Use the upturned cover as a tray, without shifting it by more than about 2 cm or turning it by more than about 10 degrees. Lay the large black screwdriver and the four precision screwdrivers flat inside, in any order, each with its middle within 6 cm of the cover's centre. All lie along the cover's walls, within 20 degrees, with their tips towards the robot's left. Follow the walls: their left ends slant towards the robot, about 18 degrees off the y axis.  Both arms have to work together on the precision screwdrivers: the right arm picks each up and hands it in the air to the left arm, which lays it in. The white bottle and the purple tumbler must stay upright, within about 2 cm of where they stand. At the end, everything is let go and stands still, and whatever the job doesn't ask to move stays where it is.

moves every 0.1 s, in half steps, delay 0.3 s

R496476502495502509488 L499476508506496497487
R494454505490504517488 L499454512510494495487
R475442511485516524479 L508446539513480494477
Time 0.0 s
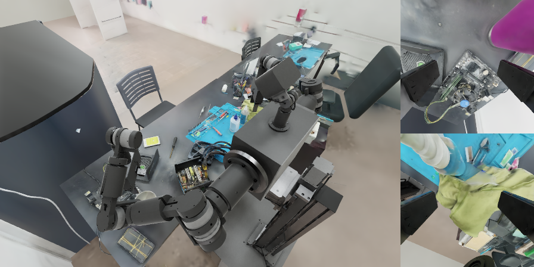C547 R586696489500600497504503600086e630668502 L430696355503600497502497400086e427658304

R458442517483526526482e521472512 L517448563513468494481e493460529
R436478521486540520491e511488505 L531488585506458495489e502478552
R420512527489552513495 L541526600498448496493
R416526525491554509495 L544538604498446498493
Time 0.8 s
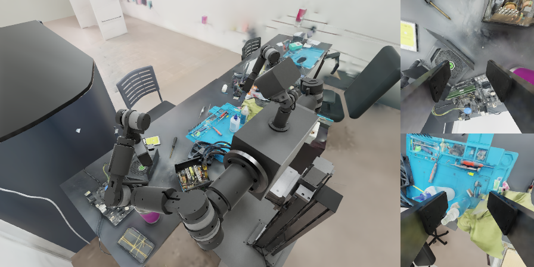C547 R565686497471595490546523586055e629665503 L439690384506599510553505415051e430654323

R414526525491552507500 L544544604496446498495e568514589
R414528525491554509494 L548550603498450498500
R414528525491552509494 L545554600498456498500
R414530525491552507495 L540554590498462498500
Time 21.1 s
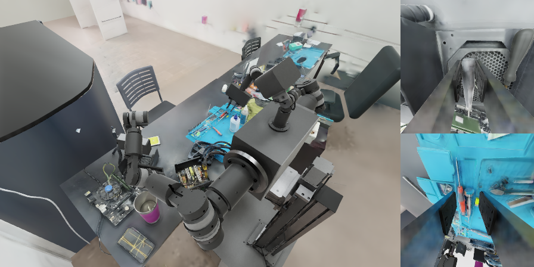C547 R552718507460591490574525437029e635683493 L415720406493600503598507479017e440657341

R500504498
hold
hold
R498500496501500506493 L500502500500500500514
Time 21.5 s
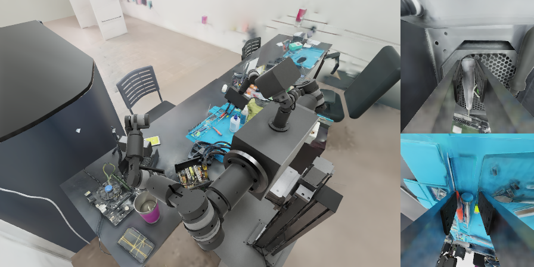C547 R551723506460591490574525438028e636685491 L415724406493600503598507479017e441659341

R495500494503500510493 L500502500500500500506
R498502496503500506500
hold
R500500500500500500478 L500476500
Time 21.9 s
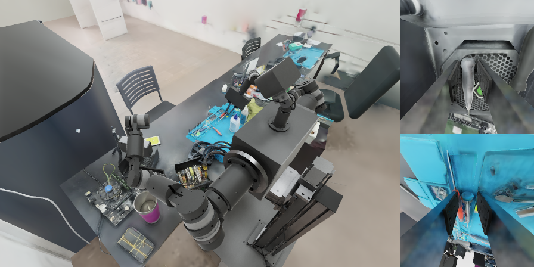C547 R550723506458590490573528438024e637686491 L415724405493600503598507479025e441659341

R500500500500500500478 L500452500
R500500500500500500485 L498426502508500499500
R500500500500500500485 L500408502516500496500
R504476500500500500485 L521402506513494491500
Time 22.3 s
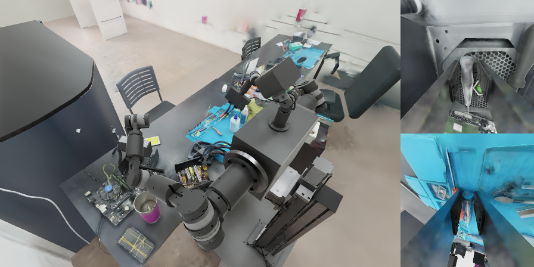C547 R550723506456589491573529438016e638686490 L415721405493600502597507479024e440658341

R508450501 L542398512510488483500
R494428487501490508490 L572418518503482475504
R479414470502482516490 L597436524497474468500e534474551
R452428447501472524490 L604444527494474466500e540476554
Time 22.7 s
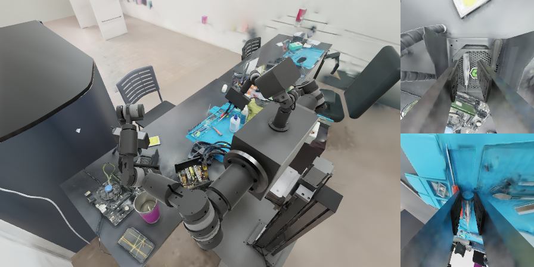C547 R550720505456589490573529438016e637686491 L418702406498599511598504483024e438652340

R429444425500462532490 L605448525492476467500
R420452416500460534490 L603448525492474467505
R418456412500458536490 L608444526494474464505
R420456412500458536490 L608444526494474464505
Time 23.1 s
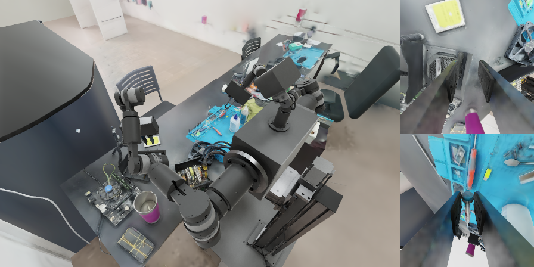C547 R543705497446583483577540451016e633683493 L438688411519598510598480502027e444646348

R420456414500458534490 L605446525494474466500
R420454414500458534490 L605446525494476466500
R420454412498458536490 L605446525494476464500e515508510
R420456412498458536490 L595456524495478468505e509516505
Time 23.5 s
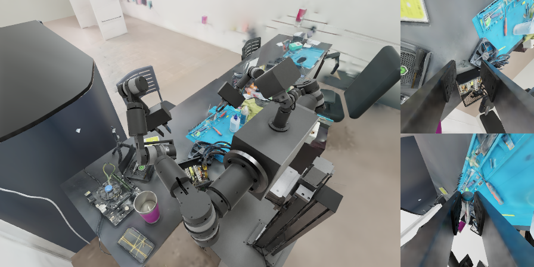C547 R526695478435567464576561477016e625687489 L460677416542590512587456523034e450642355

R420454412500460534490 L585466519495482474505
R422456416500460532490 L562492513496488484500
R422454412500458534490 L545514511499496492500
R431460423499464530490 L521514506e487510489
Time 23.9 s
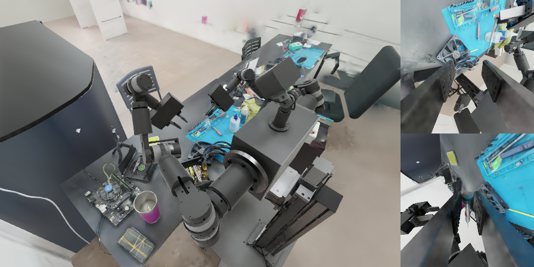C547 R509686460434549443560580499016e611687485 L481666421560578517568439540039e454645357

R438462430499466528490 L504504502e474494483
R452470447498474520490
R465474460500482514490
R484486480501490508490
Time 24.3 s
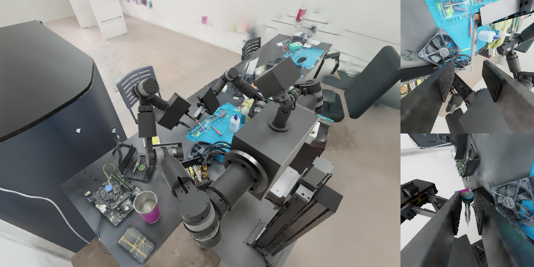C547 R493678443444534424537592515015e594681480 L489667423564575518563436543039e455650358

R495494492
hold
hold
hold
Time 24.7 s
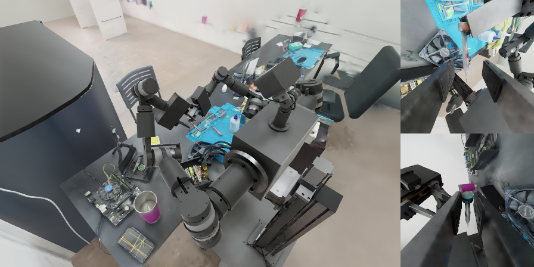C547 R487674436450529418526595518015e584674477 L489667423564575518563436543039e454649357

L510512499
L518524496
L522532498500500500494
L524532501500500500494e491524487
L523526504500500500487e487514487
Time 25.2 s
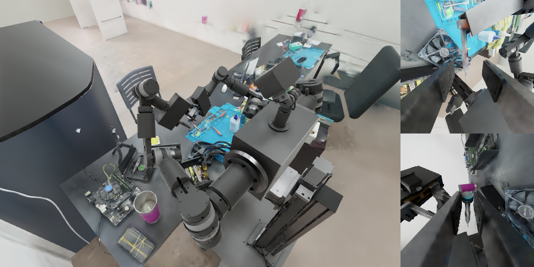C547 R487674436450529418526595518015e584674477 L490668423564575518563436543039e454650356

L516522502500500500489
L510512501500500500472
L502504502500500500474
L500500500500500500490
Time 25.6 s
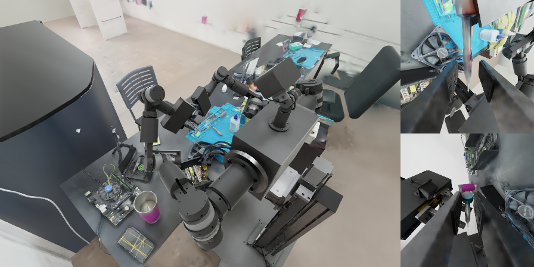C547 R487674436450529418526595518015e584674477 L495674423563575519563436543027e453655355

L500500500500500500490
L500500500500500500490
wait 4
R500500500500500500516
R500500500500500500516
R500500500500500500507
hold
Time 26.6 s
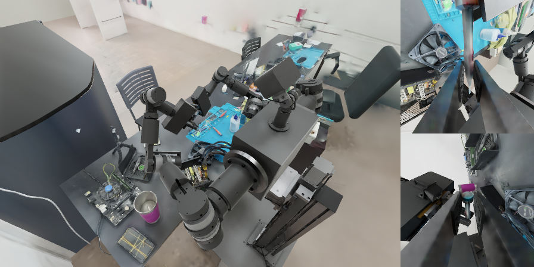C547 R487674436450529418526595518019e584674477 L496675423564575518563436543011e453656355

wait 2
R514494521
R527486541
R540502556511504489500 L475508493499508506490
R553520563521506476500 L452516485500514514490e477464492
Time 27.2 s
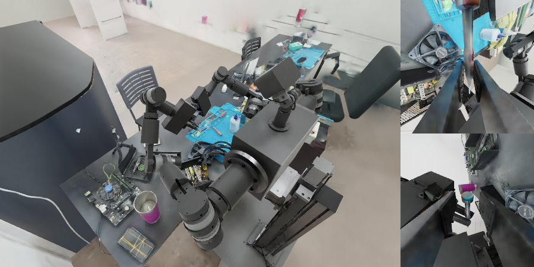C547 R487673436450529418526595518031e585674477 L496675423564575518563436543011e453656355

R554544550533506466500 L425524478498520522490e473450491
R550558535536506460500 L406532472499528528490
R550562531538508458504 L392532468500530532490
R552562531540508459500 L384534466498532534490
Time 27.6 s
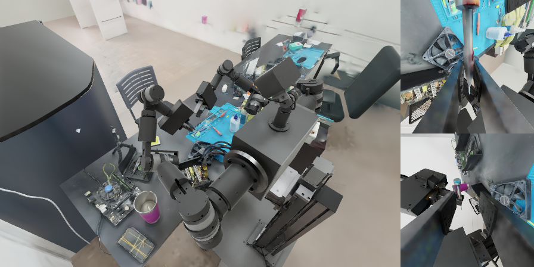C547 R497675448453543423538588527031e588671483 L489678421559579513571441538011e451652354

R552562531540508459500 L379536465498532534490
R552564531540508457500e472482483 L381536465498532534490
R552564533540506457500e467490473 L379536465498534534490
R554564530538506458500 L379536465498534534490
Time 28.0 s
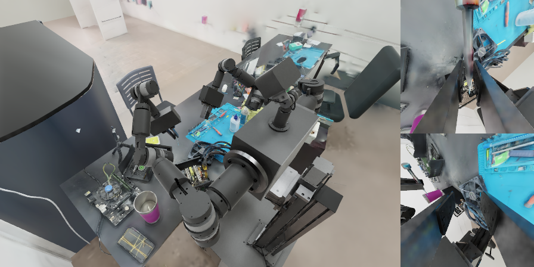C547 R508689454468575443564562545034e588665486 L466686414541591501590460518011e448641353

R552560531534506462505 L386542466498532534490
R549558529533506466505 L386548466496530535490e484534482
R539546522525506473500 L421568474492522523490e500546496
R530536517518504480500e487514475 L456584485487512513490
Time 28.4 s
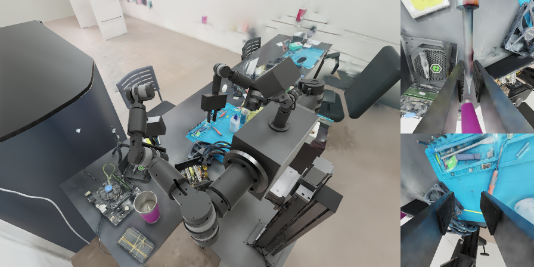C547 R519702461493595469581524554036e583663483 L440694407514599493599485493011e445638351

R515518508507502491500e492516481 L481572492489504507490
R504506500 L498556500492502503490
L502530500
L500508500
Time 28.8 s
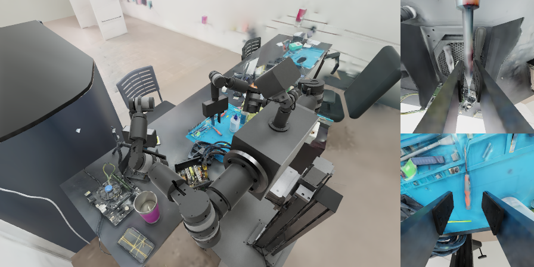C547 R527711466509598485585500552039e580663479 L425708402497599486598500480011e445645350

hold
hold
hold
hold
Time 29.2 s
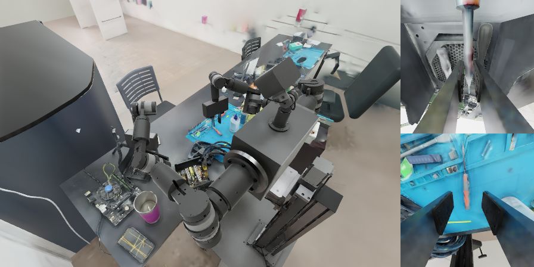C547 R527712466509598485585500552039e580664478 L425714402497598483598499479011e446647352

R503520494500496500500 L496508484498500500490
R507540487500494500500 L493516469496502500490
R509550487500494500493 L489522457
R509552487500494500493 L487524457496502500490
R505544493 L490530461e491542475
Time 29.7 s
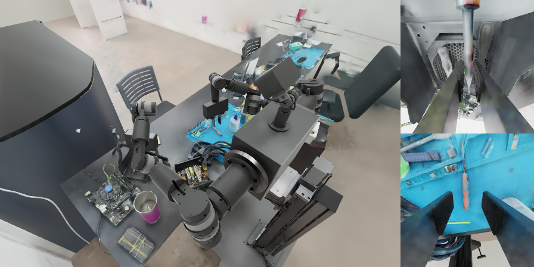C547 R528714465510598485584500554039e581666478 L425714401496598483598500478011e445648350

R502534498 L493532469496502500490e498542480
R500516500 L496530482
R500504500 L499524494
R500502500 L500514500
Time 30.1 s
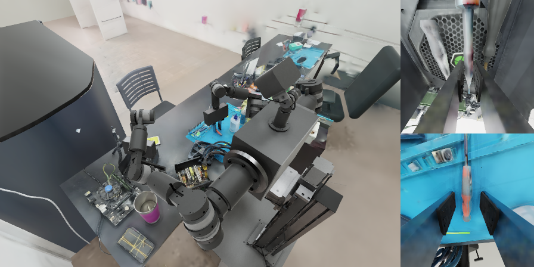C547 R529724463510598485582500557033e583672476 L422720393495598480597500477011e442656344

Re497506492 L500504500
Re497506492
hold
hold
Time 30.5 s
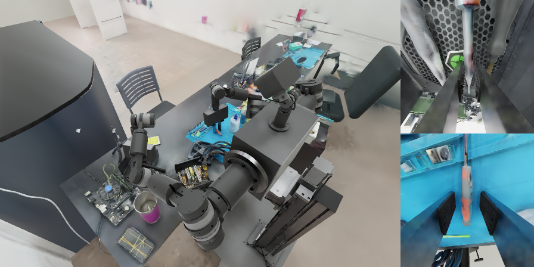C547 R529725463510598486583500556033e583673476 L422724391496598479597499477011e442659343

hold
hold
R500500500500500500467 L500500500500500500514
R500500502500500500467 L500500500500500500506
R500500500500500500486
